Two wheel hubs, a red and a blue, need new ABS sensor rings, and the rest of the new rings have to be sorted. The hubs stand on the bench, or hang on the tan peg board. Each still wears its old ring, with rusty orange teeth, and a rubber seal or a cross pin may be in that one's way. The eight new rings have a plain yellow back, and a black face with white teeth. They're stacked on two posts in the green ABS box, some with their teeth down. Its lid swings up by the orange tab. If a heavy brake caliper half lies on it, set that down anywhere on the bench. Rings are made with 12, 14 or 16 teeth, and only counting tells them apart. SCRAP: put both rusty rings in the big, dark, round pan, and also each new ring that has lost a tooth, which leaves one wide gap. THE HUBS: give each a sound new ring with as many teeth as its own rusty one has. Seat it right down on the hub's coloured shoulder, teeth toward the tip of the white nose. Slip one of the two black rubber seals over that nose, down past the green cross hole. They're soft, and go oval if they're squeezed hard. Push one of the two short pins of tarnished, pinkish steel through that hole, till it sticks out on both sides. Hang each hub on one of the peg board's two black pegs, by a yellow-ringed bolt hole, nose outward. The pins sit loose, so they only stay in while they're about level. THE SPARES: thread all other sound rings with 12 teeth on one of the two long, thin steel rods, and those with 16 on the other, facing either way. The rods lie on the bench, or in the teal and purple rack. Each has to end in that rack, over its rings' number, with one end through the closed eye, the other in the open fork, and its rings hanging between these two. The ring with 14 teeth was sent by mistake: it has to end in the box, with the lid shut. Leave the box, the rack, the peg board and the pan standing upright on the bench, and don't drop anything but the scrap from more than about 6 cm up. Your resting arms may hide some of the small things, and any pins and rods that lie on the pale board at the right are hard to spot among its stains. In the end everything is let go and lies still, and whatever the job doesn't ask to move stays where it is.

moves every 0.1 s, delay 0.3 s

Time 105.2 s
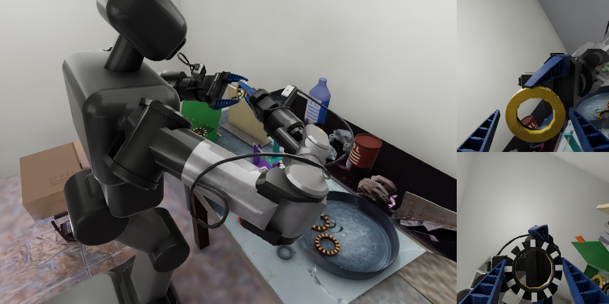C538 R511592450447480582530587540063e529591331 L513593447581474448464548420078e393601510

R515510478499497491490 L472507520501500502500
R516521465498494481490 L475515540510501512500
R511531456497491473490 L483519555518503521500
R508526463497493477490 L489516547519502518500
R507518473498495483490 L490513532515501513500
R504516476498494485490 L489512524512502512500
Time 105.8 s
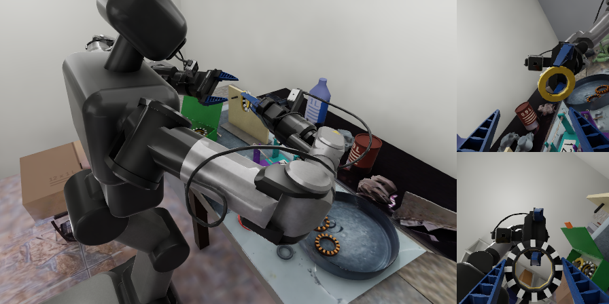C538 R514599438438493578543580541063e529587328 L504597459582488444456549425078e386584512

R505516476498495485490 L490512525512502512500
R506523465498493479490 L479522524516502518500
R508531455497490473490 L468531523521503523500
R509533451496489471490 L462535520523504524496
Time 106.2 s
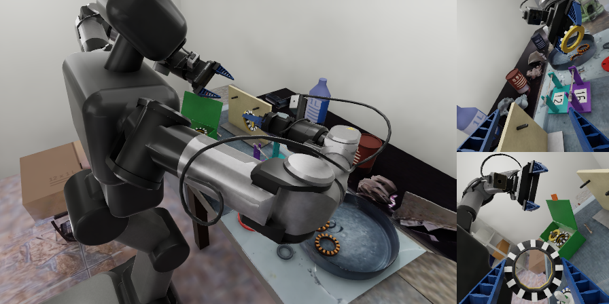C538 R516608426431513572559568544063e528580325 L500603472580518443443552437078e384560511

R508532451497489471490 L460536517522504523500
R507532451497490471490 L459536514522504524500
R507532451496490472490 L459537514522504525500
R507532450496489472490 L460536515522505524500
